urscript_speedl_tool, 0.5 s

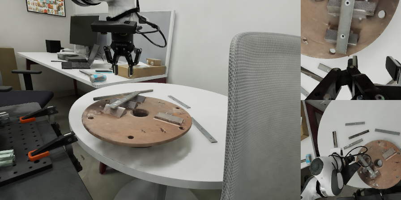R -91 126 620, 4 100 5, -98 2 21, 47. Camera 298, 3 34 94, 100 -9 0

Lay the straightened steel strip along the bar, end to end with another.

speedl(in_tool([0.086, -0.078, -0.008, -0.01, 0.06, 0.19]), a=5)
rq_move(114)
